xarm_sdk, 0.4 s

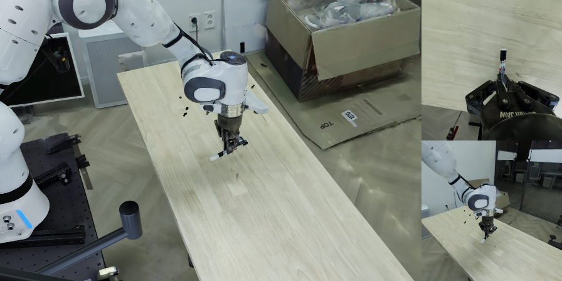R 623 36 58, 0 1 -100, 17 -98 -1, 14. Camera 177 -853 1045, 29 66 -69, 92 -40 0
arm.set_servo_cartesian([623.3, 36.4, 57.9, -179.3, 0.0, 9.9])
arm.set_gripper_position(135)

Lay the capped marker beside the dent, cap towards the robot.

arm.set_servo_cartesian([620.7, 39.3, 27.8, -180.2, 0.0, -0.2])
arm.set_gripper_position(0)
